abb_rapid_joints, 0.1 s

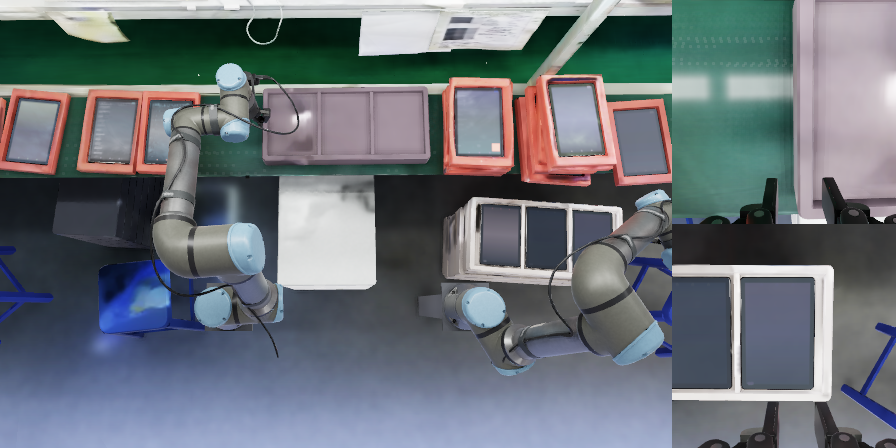R joints -149 -111 -97 -61 94 -56, 211 -982 114, 9 0 -100, -6 -100 0, 26. L joints -86 -106 -94 -72 89 4, 588 301 170, -1 -4 -100, 1 -100 4, 32. Camera 10 14 1652, 16 1 -99, 0 -100 -2
T_ROB_R: MoveAbsJ [-149.3,-111.4,-96.7,-60.6,93.5,-55.7], vmax, fine, tool0;
T_ROB_R: g_MoveTo 26.2;
T_ROB_L: MoveAbsJ [-85.9,-106.3,-93.7,-71.9,88.8,3.7], vmax, fine, tool0;
T_ROB_L: g_MoveTo 32.4;

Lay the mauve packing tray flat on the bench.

T_ROB_R: g_MoveTo 26.5;
T_ROB_L: MoveAbsJ [-84.5,-100.9,-94.0,-76.9,88.9,4.9], vmax, fine, tool0;
T_ROB_L: g_MoveTo 31.8;
